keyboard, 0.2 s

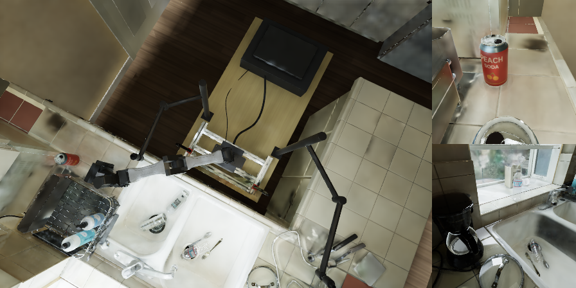R -626 1151 36, -86 35 36, 39 0 92, 57. Camera 1233, 0 99 15, 100 0 0

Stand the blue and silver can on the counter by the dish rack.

> r2 s1 z16
